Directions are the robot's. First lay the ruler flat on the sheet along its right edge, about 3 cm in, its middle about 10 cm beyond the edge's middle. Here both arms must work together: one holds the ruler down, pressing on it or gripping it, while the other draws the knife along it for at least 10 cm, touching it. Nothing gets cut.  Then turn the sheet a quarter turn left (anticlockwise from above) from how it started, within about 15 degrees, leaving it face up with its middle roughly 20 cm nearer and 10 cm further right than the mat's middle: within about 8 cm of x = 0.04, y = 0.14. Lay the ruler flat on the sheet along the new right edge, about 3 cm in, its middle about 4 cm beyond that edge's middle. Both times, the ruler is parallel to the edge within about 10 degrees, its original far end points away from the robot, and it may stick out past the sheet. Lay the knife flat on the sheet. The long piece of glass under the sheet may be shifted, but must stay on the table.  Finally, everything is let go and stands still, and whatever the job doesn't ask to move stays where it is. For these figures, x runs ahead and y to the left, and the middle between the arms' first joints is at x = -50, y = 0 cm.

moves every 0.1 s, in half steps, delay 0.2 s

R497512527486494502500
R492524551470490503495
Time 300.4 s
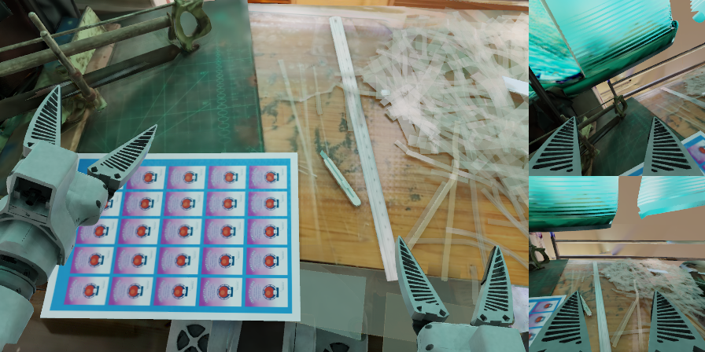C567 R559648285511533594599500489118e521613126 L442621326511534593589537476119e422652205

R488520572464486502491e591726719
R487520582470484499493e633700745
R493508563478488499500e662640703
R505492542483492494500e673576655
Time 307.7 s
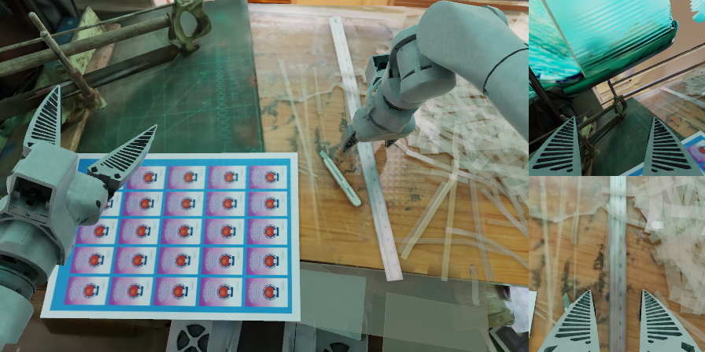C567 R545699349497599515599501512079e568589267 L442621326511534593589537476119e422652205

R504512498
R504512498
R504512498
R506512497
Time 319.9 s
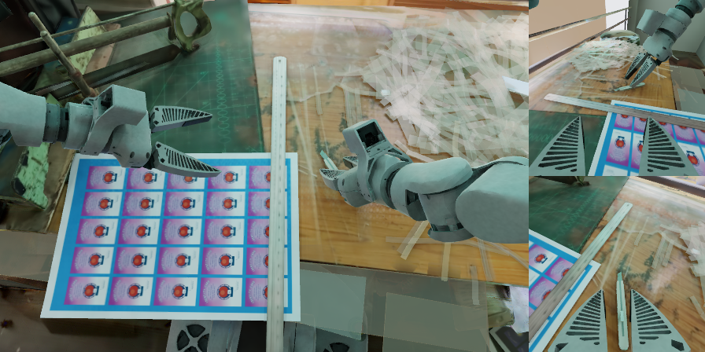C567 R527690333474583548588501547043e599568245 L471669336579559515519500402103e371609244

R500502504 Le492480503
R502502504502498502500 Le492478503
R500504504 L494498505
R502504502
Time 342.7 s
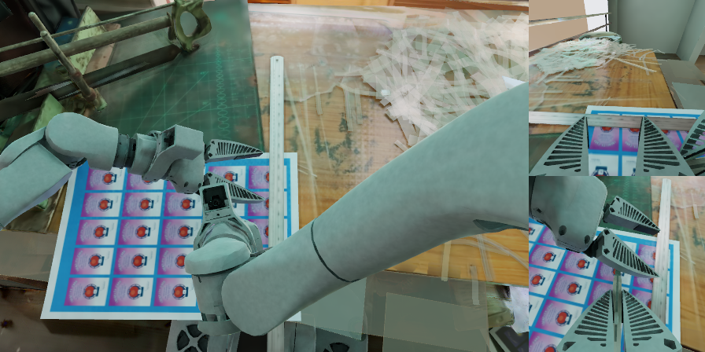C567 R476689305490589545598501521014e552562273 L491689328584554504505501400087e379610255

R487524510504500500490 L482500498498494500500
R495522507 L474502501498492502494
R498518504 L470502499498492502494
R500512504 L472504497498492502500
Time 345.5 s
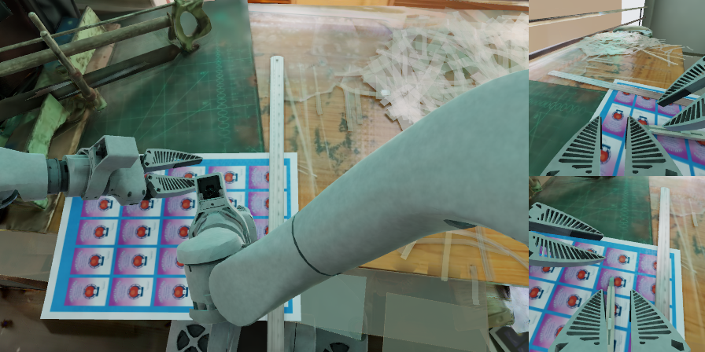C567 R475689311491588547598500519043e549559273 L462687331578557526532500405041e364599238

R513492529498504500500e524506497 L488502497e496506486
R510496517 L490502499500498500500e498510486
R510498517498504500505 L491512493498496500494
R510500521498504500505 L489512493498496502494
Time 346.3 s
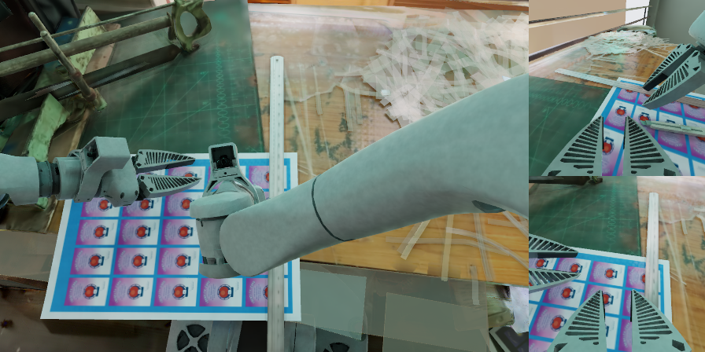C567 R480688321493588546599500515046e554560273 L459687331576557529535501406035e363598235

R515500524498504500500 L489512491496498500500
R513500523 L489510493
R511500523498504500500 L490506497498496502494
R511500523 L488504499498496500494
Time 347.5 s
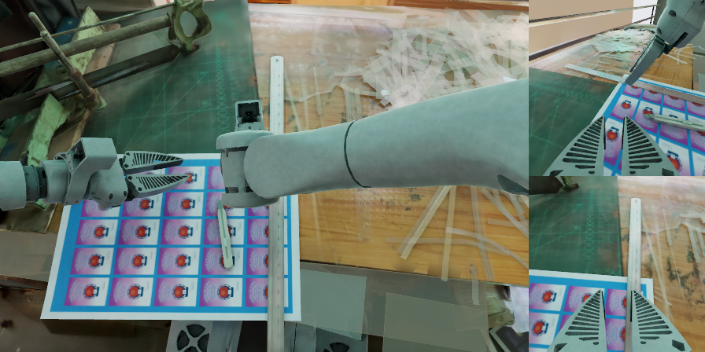C567 R490688337497590543600500507046e559565272 L453687331574558533540500408029e362599230

R510500521e506520499 L493510489
R509500523498504500500e508524499 L491510491496498500500
R517504524 L490504497
R515502522498504500500 L488504497498496500500
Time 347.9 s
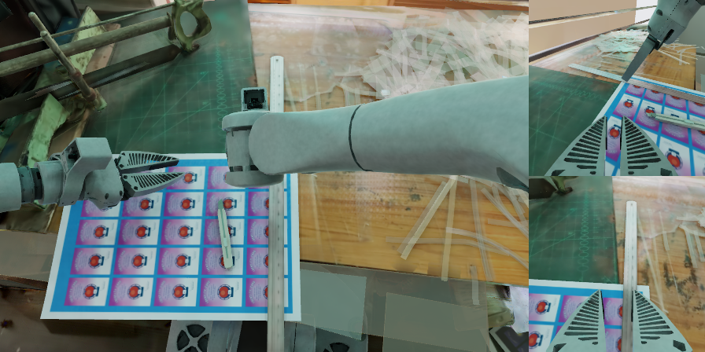C567 R492688341498591542600500504049e560567272 L451686332573558535542501409023e361600228

R511500523 L488504497e498508484
R508500521496504500500 L491504495e500512484
R503500512 L495508493
R501504508e502518500 L493508495498498502494
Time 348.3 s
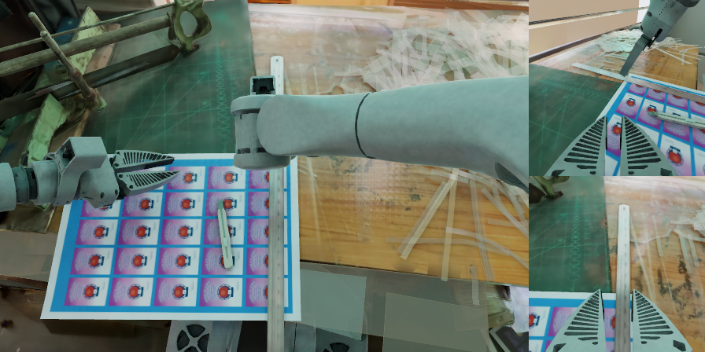C567 R495688346500591541600499502049e560569272 L449685332573558536544501410023e361600227

R501510508e504522500 L492506499498496502494
R509514509498502500500 L492506497
R507510509 L492504497
R503508508 L492502497e501510488
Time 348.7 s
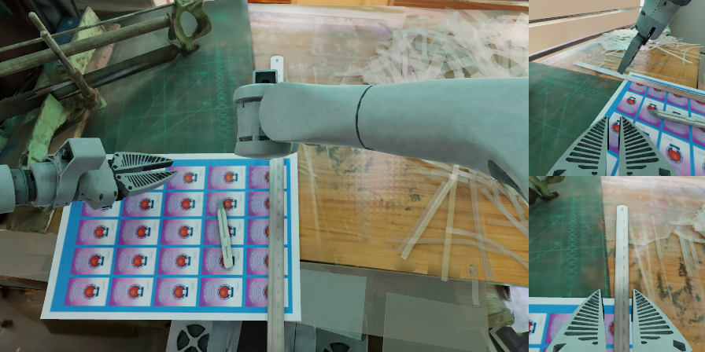C567 R496689348500592540600499501049e559572272 L448686332572559536545501411017e361601226

R501508508498502502500 L494500499500498500500e501512488
R501508506 L495508494
R500506504 L495508494
R498506502 L494506499498498500500
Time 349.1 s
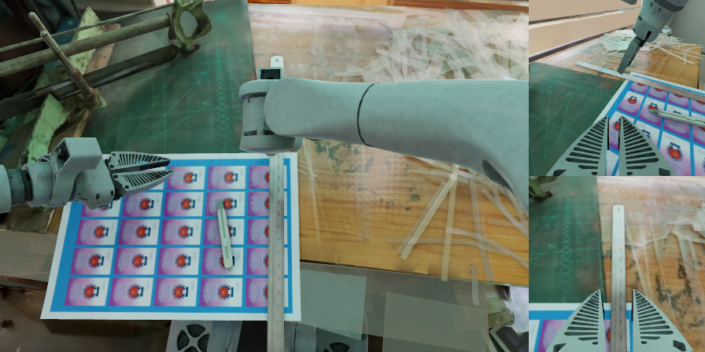C567 R498691350500592540600500500049e559573272 L447685332572559537545501411017e361602224

R500506504 L494504501
R500506502 L494504499
R500504502 L494504499
R502504502 L496504498
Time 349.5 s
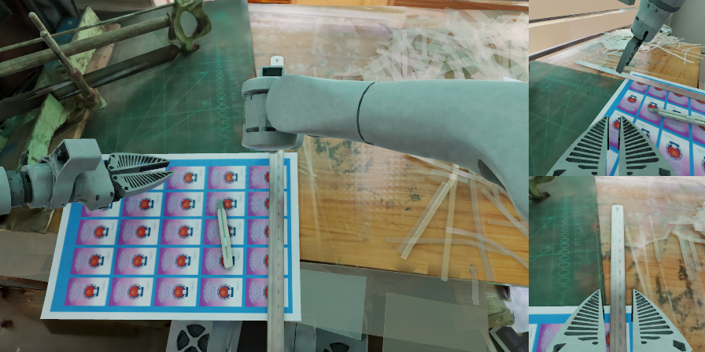C567 R498692352500592539600500499049e559575272 L446686332572559537546501411017e361602224

R502506502e500516500 L496502498
R502506502498502498500e500518500 L496502498500498500500
R502506502 L496502498e501508492
R502504502
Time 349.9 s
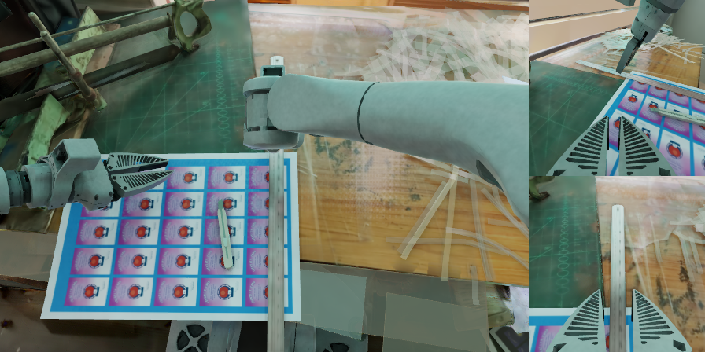C567 R498692352500592539600500499049e559576272 L446686332571559538546501411017e361602224

R500504500 L498504498
R500504502 L496502498
L496502500500498500500
R498502502 L496500500
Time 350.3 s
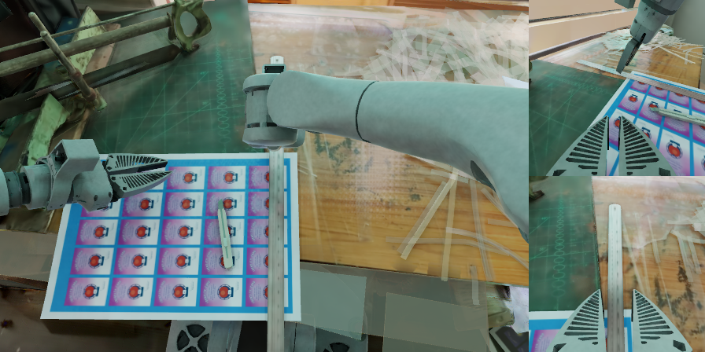C567 R499693353501592539600499498049e558577272 L445686332571559538547500412017e361603223

R498504502 L496498502
R500504502 L496498500
hold
hold
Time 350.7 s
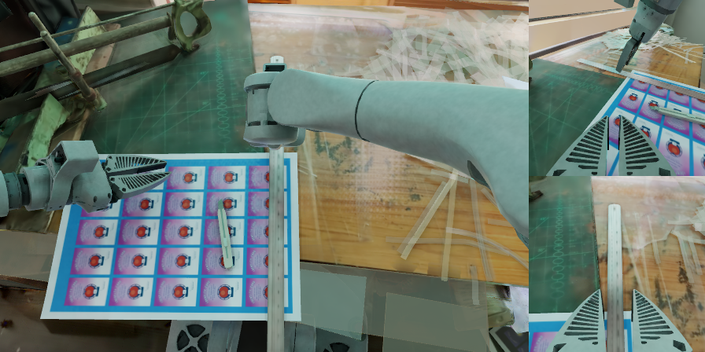C567 R499694354501592538600500498049e558578272 L445686332571559538547500412017e361603223

hold
hold
hold
hold
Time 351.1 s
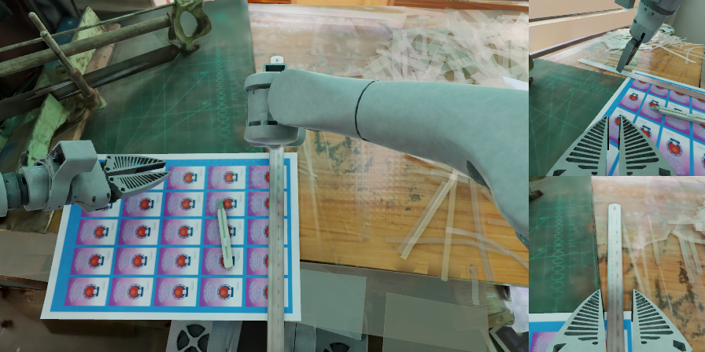C567 R500694354501592538600500498049e557578272 L444686332571559538547500412017e360603222

R498502502
R496506504
R494508505
R496508504
R496508504498500502496
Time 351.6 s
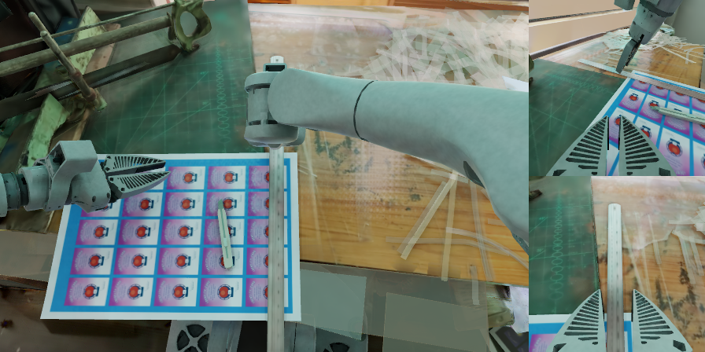C567 R499695354501592538600500498049e557579272 L444686332571559538547500412017e360603222

R496510504
R494510505
R494508503
R496506502
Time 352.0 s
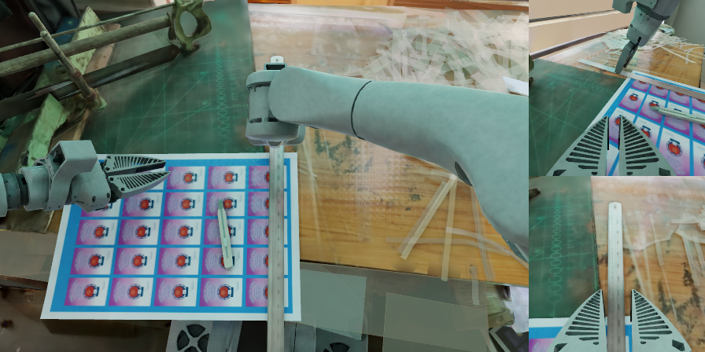C567 R499697356500593538600500498045e556581273 L444686332571559538547500412017e360603222

R498508500
R498508500
R498508500
R500506500
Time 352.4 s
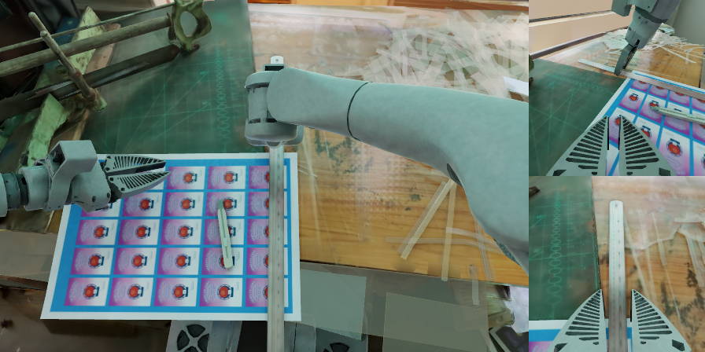C567 R499698356500593538600501498045e555582273 L444686332571559538547500412017e360603222

R500504498
R502502500500500500460
R502502500500500500460
R502502500500500498473
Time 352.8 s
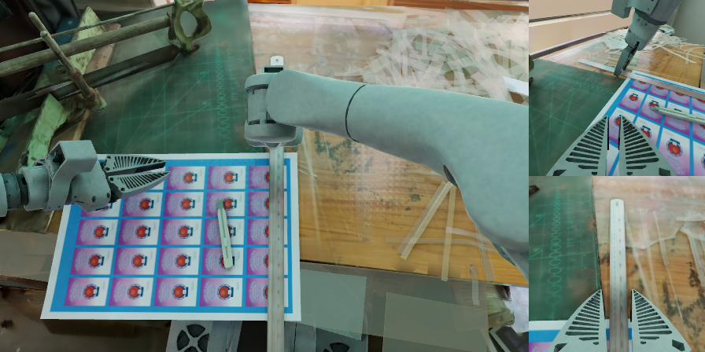C567 R498698356500593538600501498028e554582273 L444686332571559538547500412017e360603222

R502502500500500498473
R502502498500500500473e504508498
R504502498e506508497
R500500500
